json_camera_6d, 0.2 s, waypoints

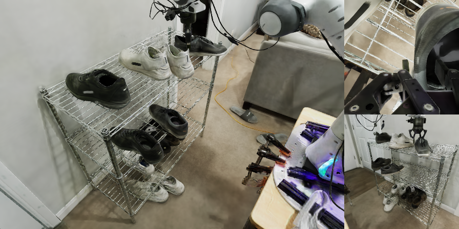R 88 -365 1038, 8 75 66, 8 -66 74, 42. Camera 634, 1 -74 -68
{"arm": {"position": [0.088, -0.365, 1.038], "rotation": [-0.993, 0.007, 0.117, 0.083, -0.664, 0.743], "gripper": 0.042}}

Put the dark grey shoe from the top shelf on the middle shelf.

{"arm": {"position": [0.087, -0.366, 1.037], "rotation": [-0.994, 0.005, 0.112, 0.081, -0.665, 0.743], "gripper": 0.042}}
